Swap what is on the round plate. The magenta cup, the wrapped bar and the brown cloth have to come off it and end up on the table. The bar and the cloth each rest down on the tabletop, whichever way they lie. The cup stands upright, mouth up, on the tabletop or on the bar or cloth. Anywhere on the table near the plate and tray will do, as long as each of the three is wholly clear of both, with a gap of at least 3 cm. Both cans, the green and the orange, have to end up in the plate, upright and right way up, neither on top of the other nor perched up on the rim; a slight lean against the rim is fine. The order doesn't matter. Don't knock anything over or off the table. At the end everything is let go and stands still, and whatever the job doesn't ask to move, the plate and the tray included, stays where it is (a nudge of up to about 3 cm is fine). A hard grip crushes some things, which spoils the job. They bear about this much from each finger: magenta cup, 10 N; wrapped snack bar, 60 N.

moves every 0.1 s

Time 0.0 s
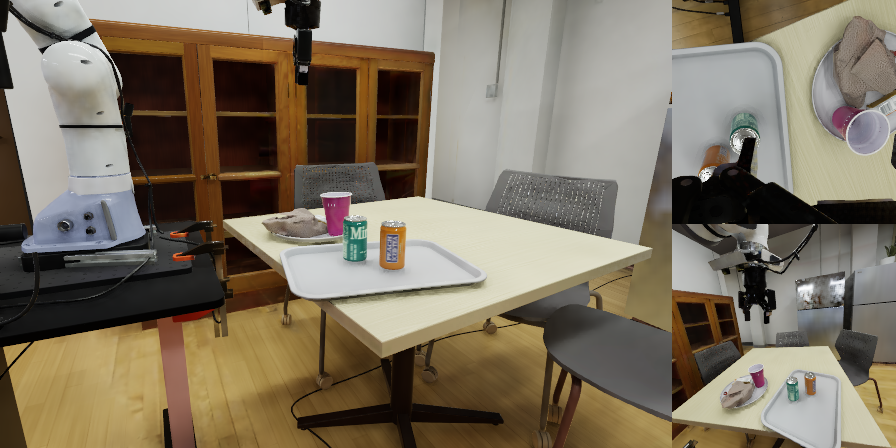C515 R481485477494599512482487598087e369399446

R502514514493490503500
R505528527485481507500
R508541539478472510500
R512547546474468512500
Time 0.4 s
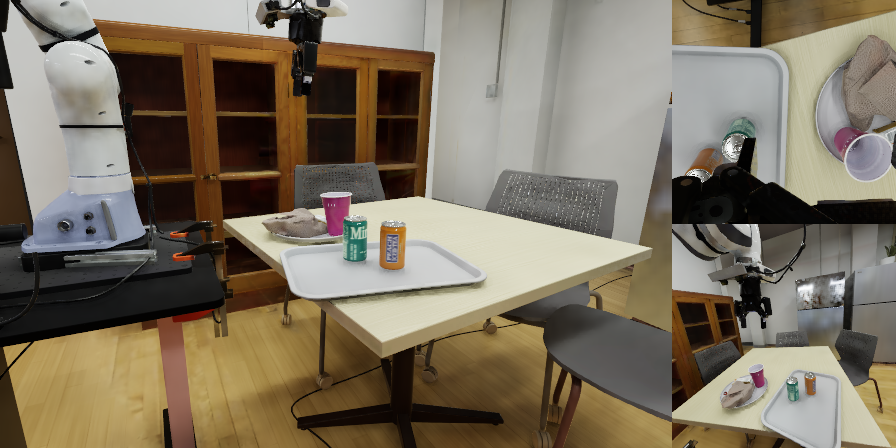C515 R481493484489599498466498594087e376399451

R515548546473467513500
R518546544473467514500
R519544542474467514500
R520542542474467514500
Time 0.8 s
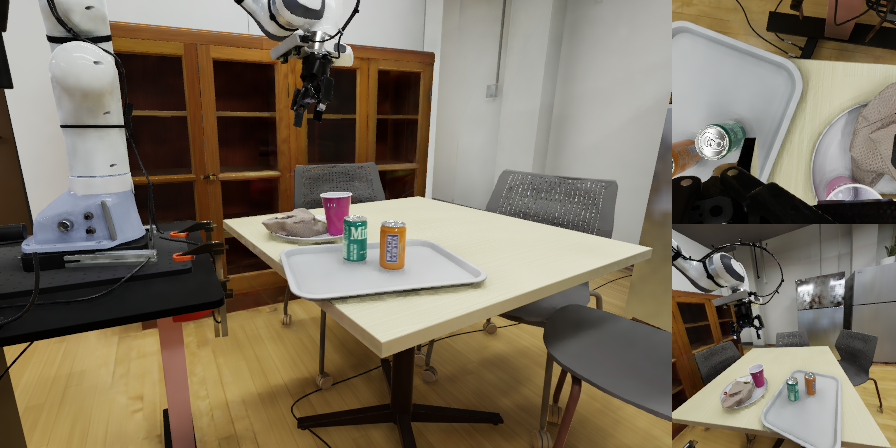C515 R482508498484593468436515575087e395402465

R520541543473468514500
R520541544473468514500
R521541546473468514500
R521542547473468514500
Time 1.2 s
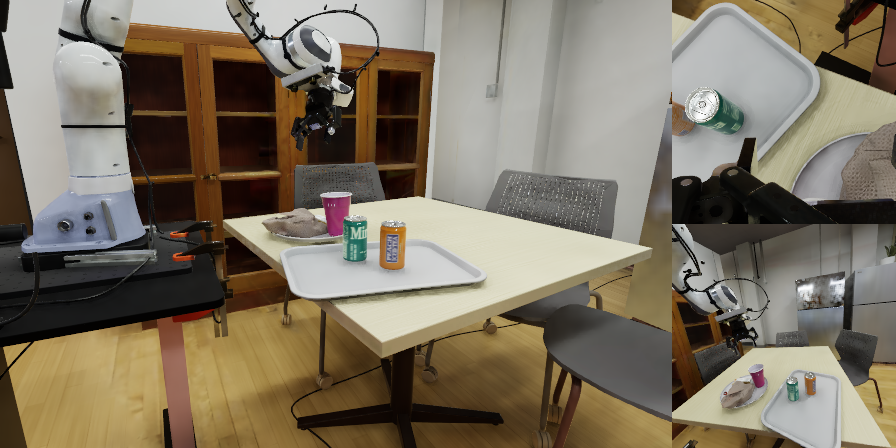C515 R485521511490579440413523544087e411412482

R521542548473468513500
R521542549473468513500
R521542549473469513500
R521542550473469513500
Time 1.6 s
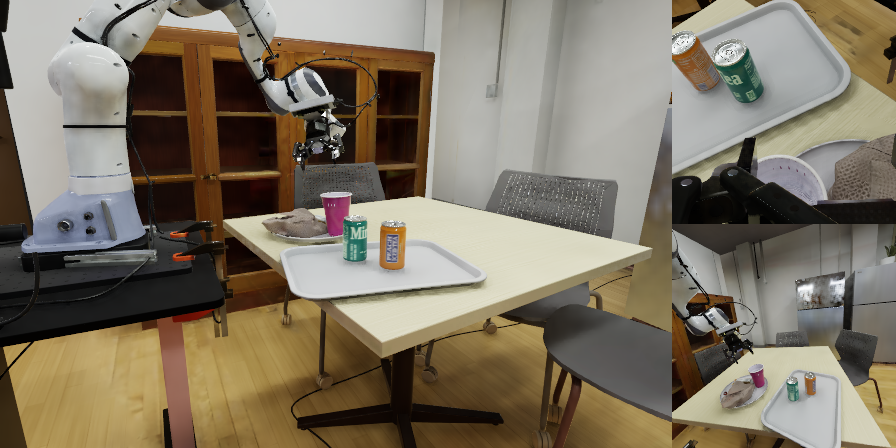C515 R488535524506560420402518506087e420430501

R520543549473470512500
R520545548473470512500
R518546539477475510500
R517547530481481508500
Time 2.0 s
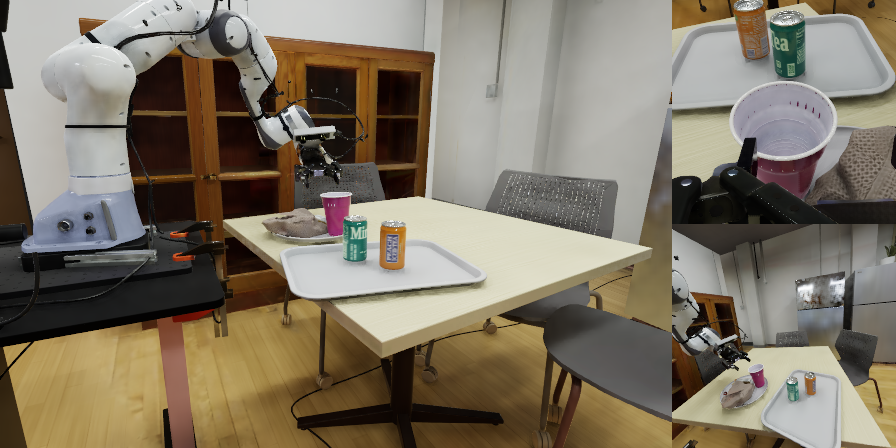C515 R491550537527541413404505472087e421450516

R517545516488489505500
R517542505493495502500
R515525501496499501500
R513511502
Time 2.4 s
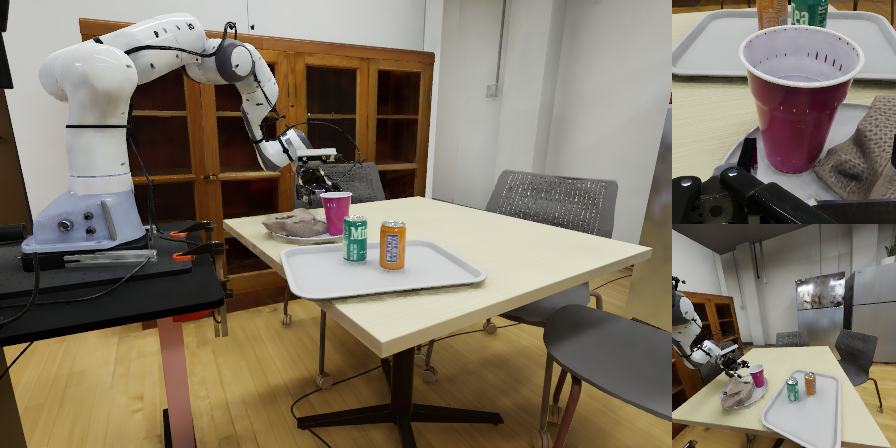C515 R494563538532535412406500466087e421464521

R510501504
R507495505
R506494504
R504495502
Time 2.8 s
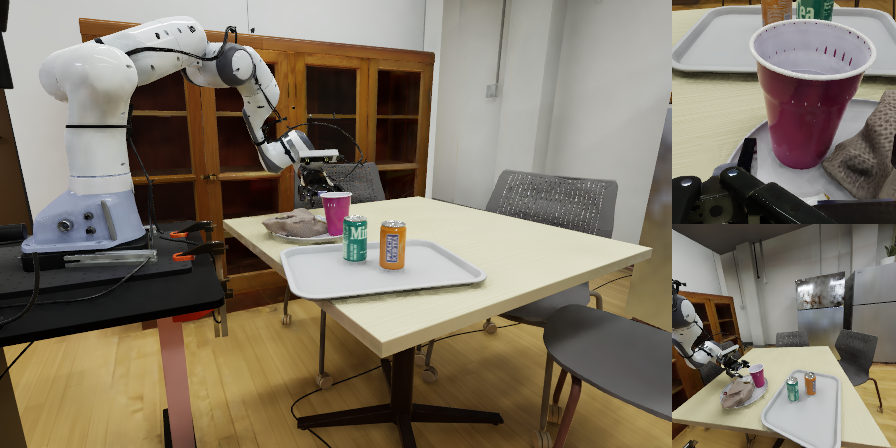C515 R495563540532536412406500466087e422466521

R503496501
R502498500
hold
hold
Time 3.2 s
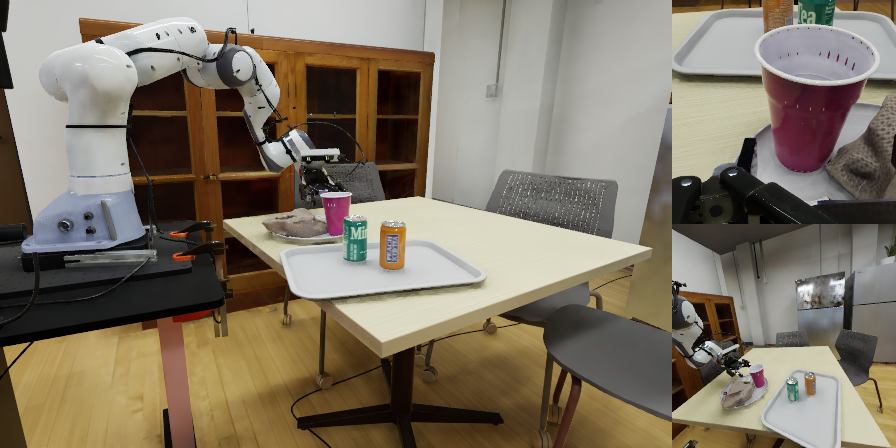C515 R496562540532535412406499466087e422466521

hold
hold
hold
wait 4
R504504488
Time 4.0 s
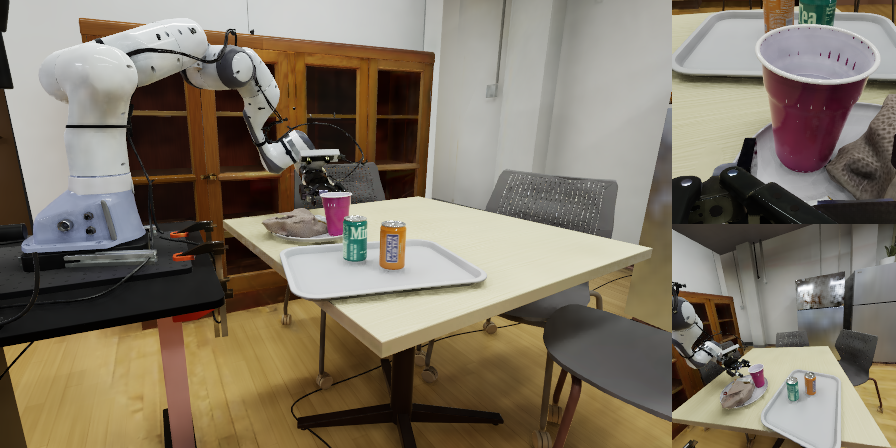C515 R496562540532534412406500466087e422467521

R508509476
R511513468
R513517463
R511516466504499501500
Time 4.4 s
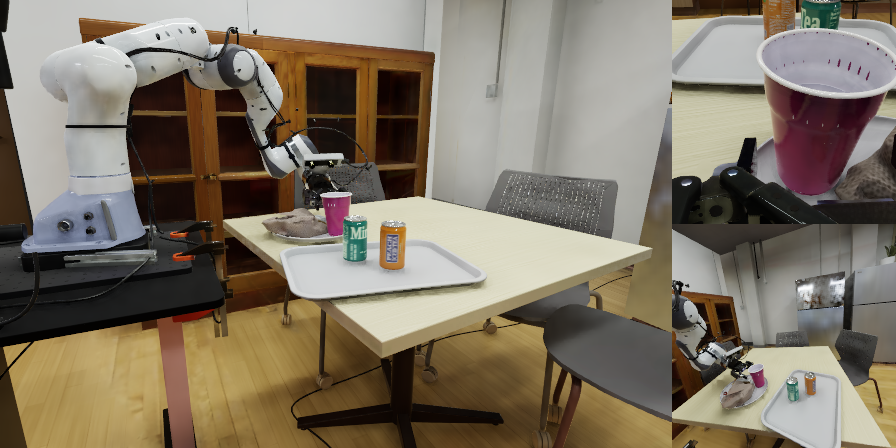C515 R500565532531532411406498466087e424467520

R508513470504499500500
R505510475505499499500
R503508478505500499500
R501507481505500499500
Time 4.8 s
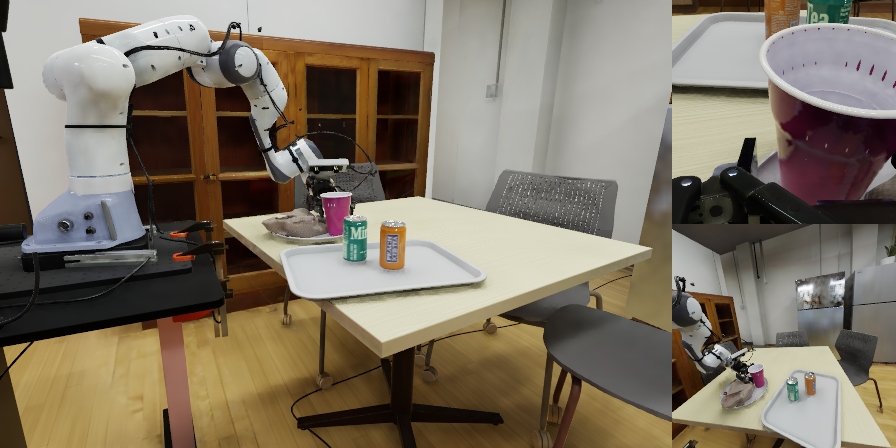C515 R503568525531532411406497466087e426465517

R500506483505500499500
R499505488505499498491
R498503492505499498491
R496502495504499498494
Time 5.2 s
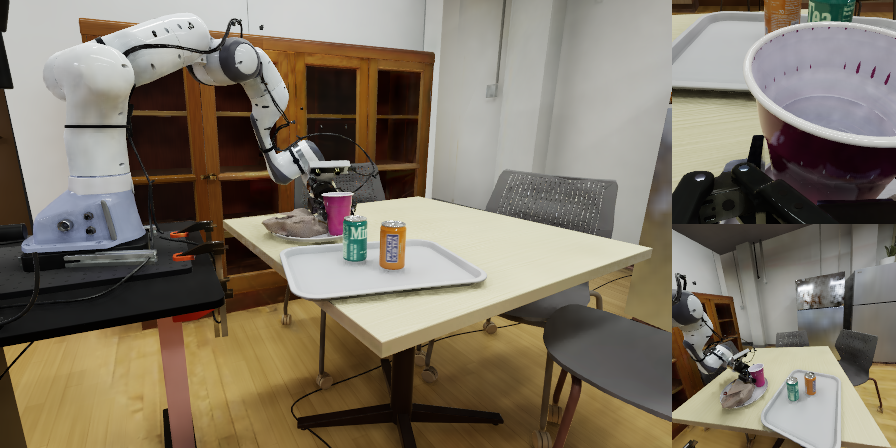C515 R504569522532532411406497466078e427464517

R496502497504500499500
R496502497505500499500
R496502498505500499500
R496501497504500499500
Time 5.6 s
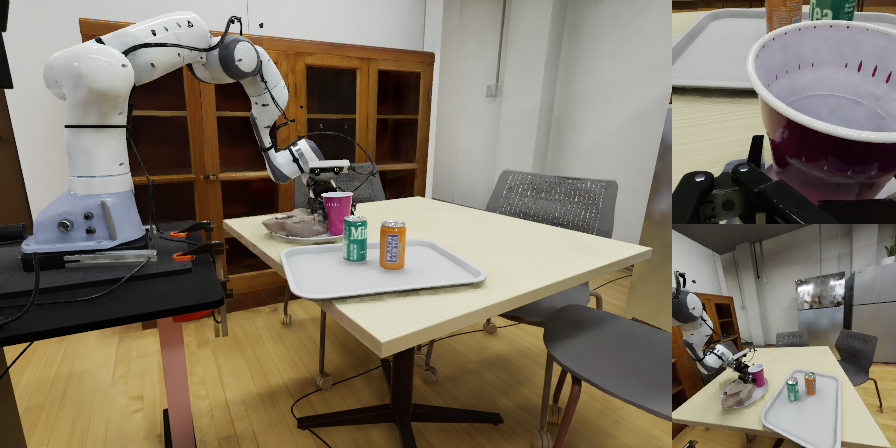C515 R504569522532534412406499465078e427463516

R496501495
R496502496
R496503497
R495495498
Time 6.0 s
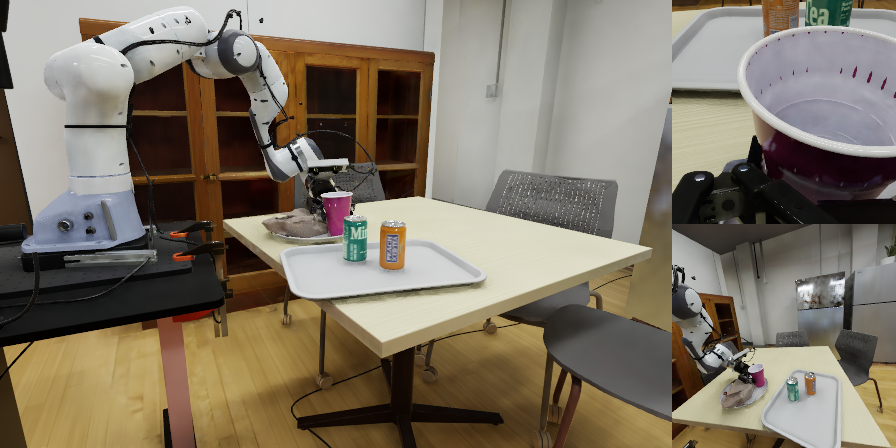C515 R503569521532536412406500465078e427460515

R494487499
R496478500
R497472500
R500462500500497500500
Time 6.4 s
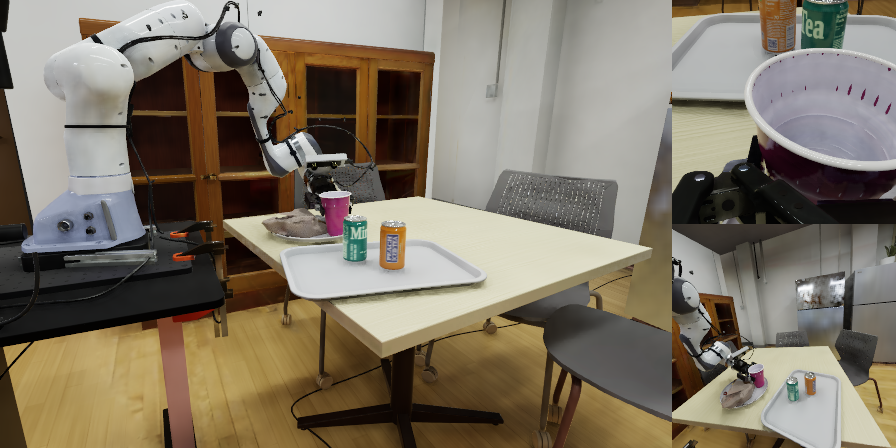C515 R502564521533536413406501465078e426455514

R502453500499495501500
R516453502499492501500
R530455504499490502500
R550471506499489502500
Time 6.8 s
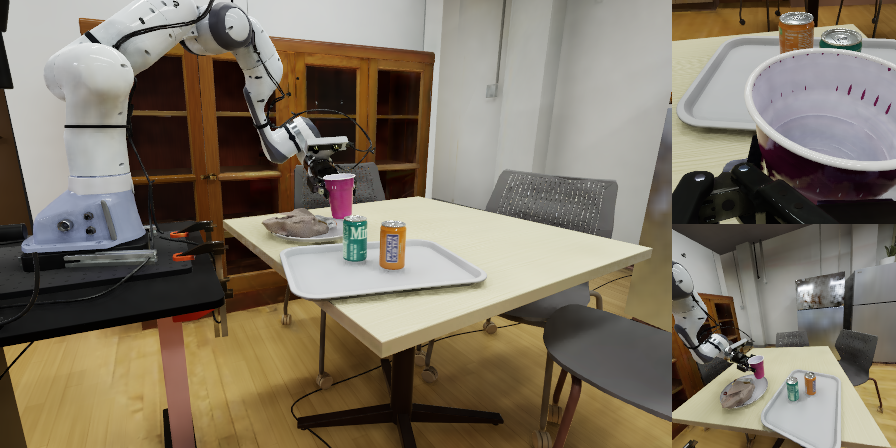C515 R507551522539536415409503459078e424446511

R565485506498489503500
R575497506497489503500
R581503509497489502500
R578513512497489502500
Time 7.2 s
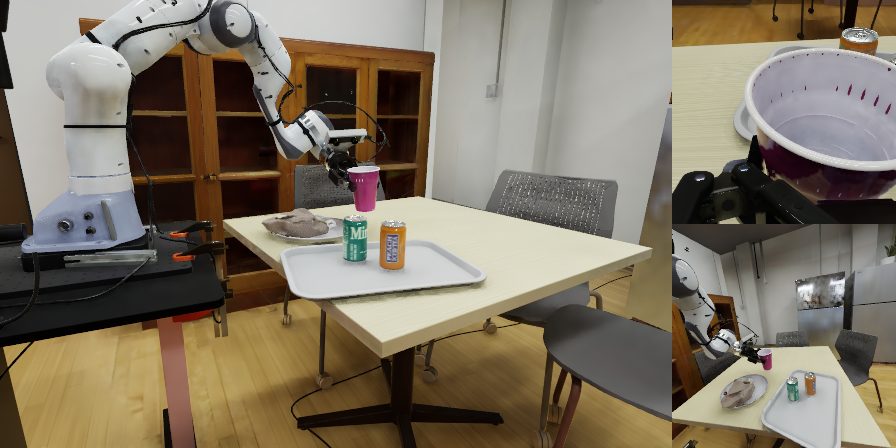C515 R526548522548538421414502449078e428447509

R573520515496490501500
R557531514496493501500
R543538514496495501500
R529540513496497501500
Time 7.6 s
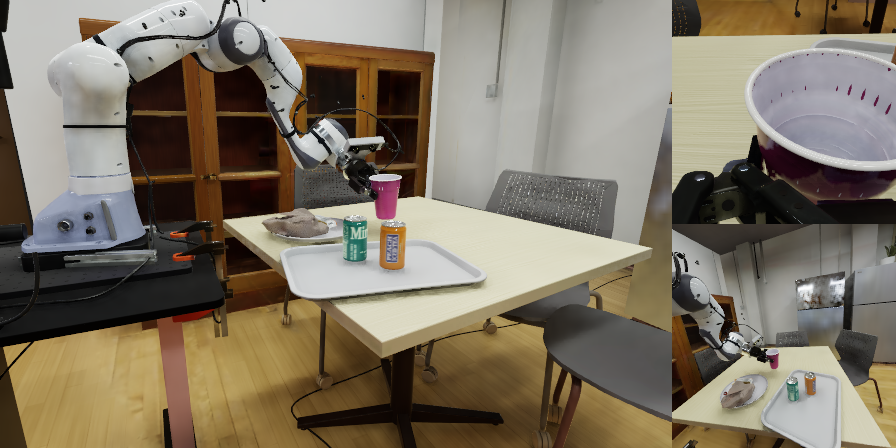C515 R539555523552538424417502444078e433458509

R521538512496498500500
R515531511496498500500
R513526509496498500500
R511520508497498500500
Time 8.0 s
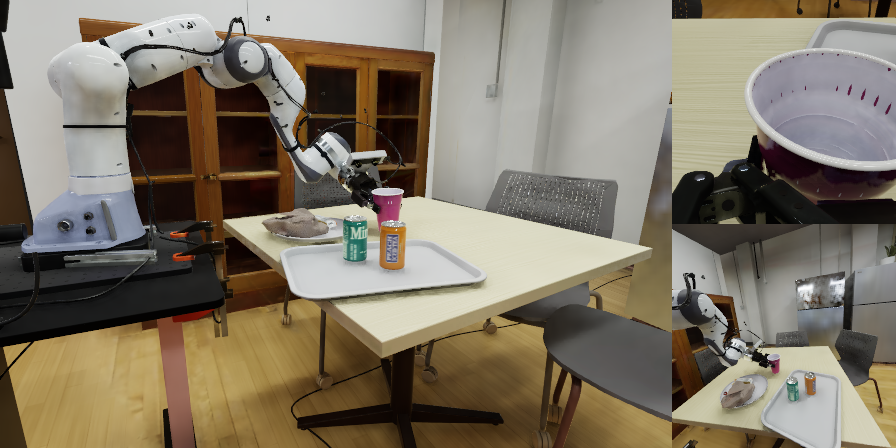C515 R541565524553538424418501443078e435467510

R510517507497499500500
R509515506497499500500
R508515506497499499500
R507512505497499500500
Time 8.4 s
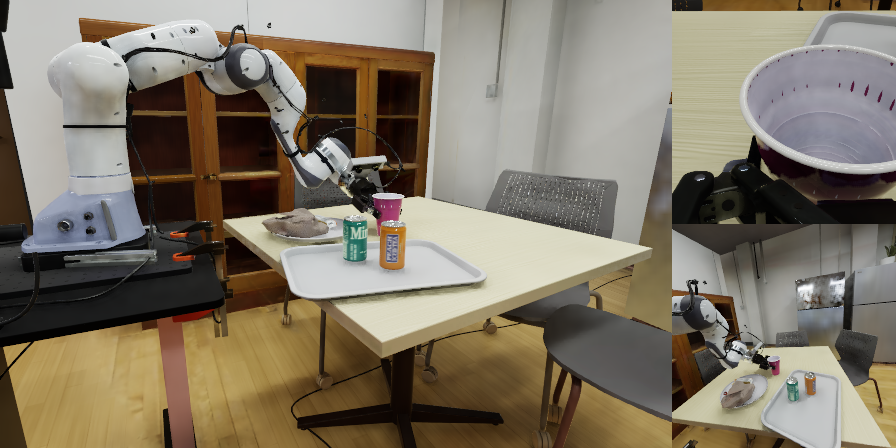C515 R541568524553538424418501443078e435470510

R507508505497499499500
R507505505497499499500
R507503505
R507502506
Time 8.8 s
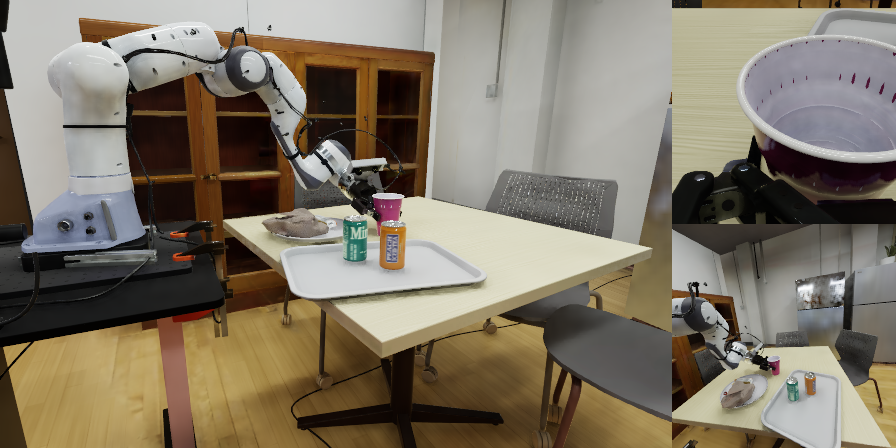C515 R541570524553538424418500443078e435472511

R507502506
R507501506
R506499506
R505495506
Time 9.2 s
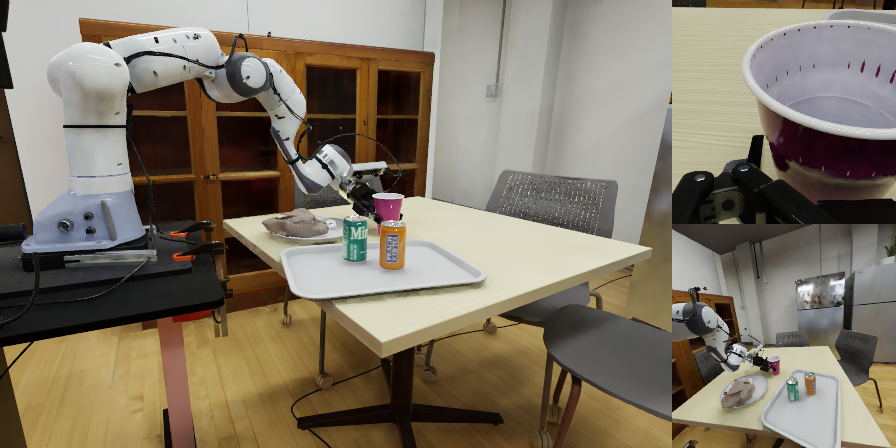C515 R542572524554536424418499442078e435475511

R503493505
R501493502
R499495499
R497498498
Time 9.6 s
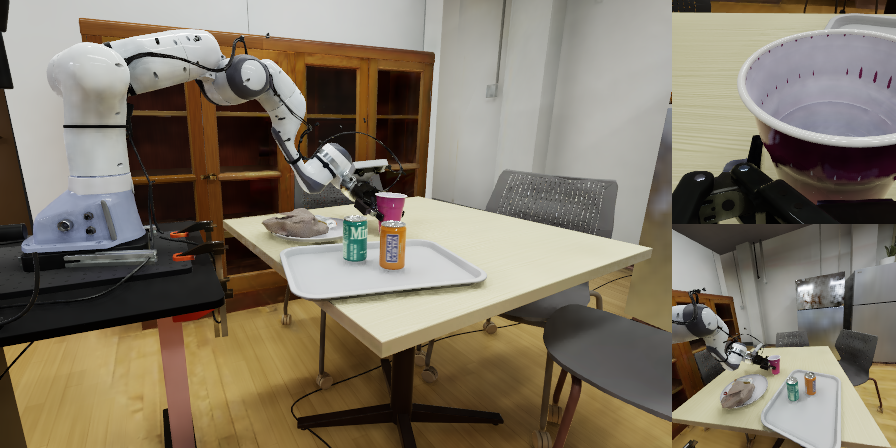C515 R544570526555535424419500442078e435477512

R497500497
R497501498
R498501498
R498501498
R498501499
R498501499
hold
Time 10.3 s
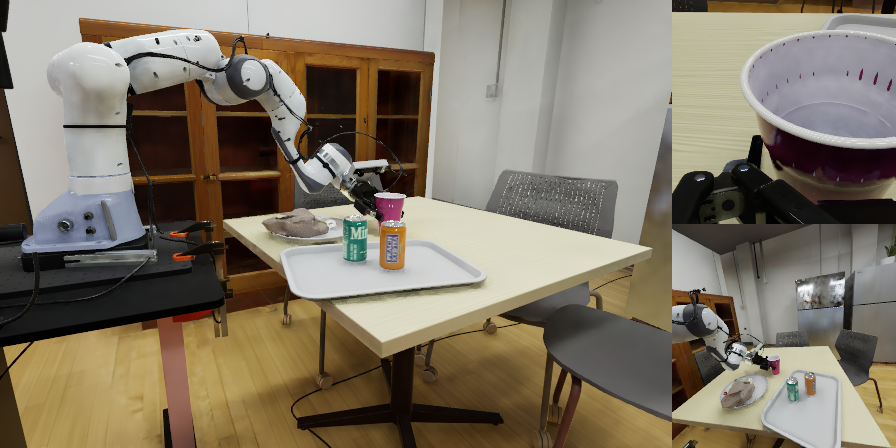C515 R543570526554535423418500443078e435477512

hold
hold
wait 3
R500498500501500500509
R500498500501500500509
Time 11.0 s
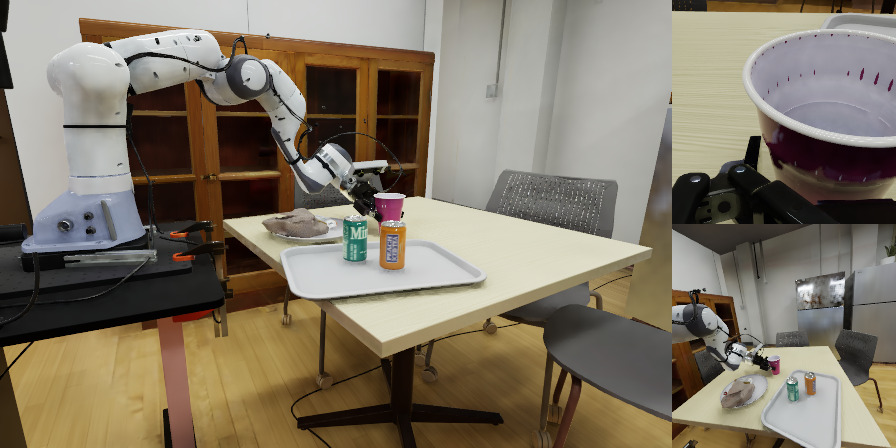C515 R543570525554535423418499443084e434476512

R493497509501500500506
R487497519
R480494527
R476490532
